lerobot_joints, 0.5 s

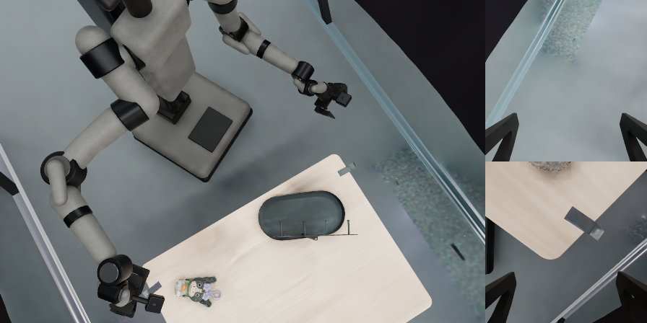R joints 37 91 54 -92 9 57 -85, 345 -633 108, 7 2 -100, 24 -97 -1, 89. L joints 5 14 0 -98 0 41 -1, 598 276 -72, 75 11 -66, -2 -98 -20, 89. Torso joints 457. Base. Camera 503 -292 1113, -9 15 -98, 85 53 0
{"right_j1.pos": 37.0, "right_j2.pos": 91.0, "right_j3.pos": 54.2, "right_j4.pos": -92.0, "right_j5.pos": 9.5, "right_j6.pos": 56.8, "right_j7.pos": -84.7, "right_grip.pos": 99, "left_j1.pos": 4.9, "left_j2.pos": 14.3, "left_j3.pos": 0.1, "left_j4.pos": -97.9, "left_j5.pos": 0.3, "left_j6.pos": 40.7, "left_j7.pos": -0.8, "left_grip.pos": 99, "t1.pos": 457.2, "forward.pos": 0.0, "left.pos": 0.0, "turn_left.pos": 0.0}

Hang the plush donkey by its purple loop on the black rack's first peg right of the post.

{"right_j1.pos": 37.0, "right_j2.pos": 91.0, "right_j3.pos": 54.1, "right_j4.pos": -92.0, "right_j5.pos": 9.5, "right_j6.pos": 56.8, "right_j7.pos": -84.7, "right_grip.pos": 99, "left_j1.pos": 4.9, "left_j2.pos": 14.3, "left_j3.pos": 0.1, "left_j4.pos": -97.9, "left_j5.pos": 0.3, "left_j6.pos": 40.7, "left_j7.pos": -0.8, "left_grip.pos": 99, "t1.pos": 457.2, "forward.pos": 24.7, "left.pos": 3.9, "turn_left.pos": 2.8}
